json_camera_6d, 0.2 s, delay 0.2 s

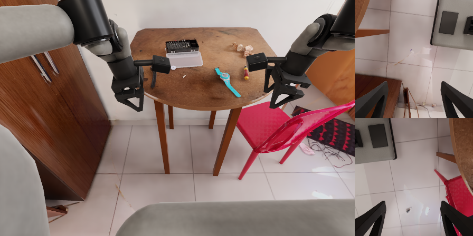R 261 -59 489, -15 66 74, 11 -73 67, 65. L -107 -50 490, 18 65 74, 14 73 -67, 63. Base. Camera 443, -2 -68 -73
{"right": {"position": [0.261, -0.059, 0.489], "rotation": [-0.982, -0.184, -0.042, 0.108, -0.730, 0.675], "gripper": 0.065}, "left": {"position": [-0.107, -0.050, 0.490], "rotation": [0.973, -0.229, -0.040, 0.143, 0.725, -0.673], "gripper": 0.063}, "base": [0.000, 0.000, 0.000]}

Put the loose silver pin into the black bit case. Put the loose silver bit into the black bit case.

{"right": {"position": [0.261, -0.059, 0.489], "rotation": [-0.982, -0.184, -0.042, 0.108, -0.732, 0.673], "gripper": 0.065}, "left": {"position": [-0.107, -0.050, 0.490], "rotation": [0.972, -0.230, -0.039, 0.144, 0.725, -0.673], "gripper": 0.063}, "base": [0.020, -0.003, 0.006]}
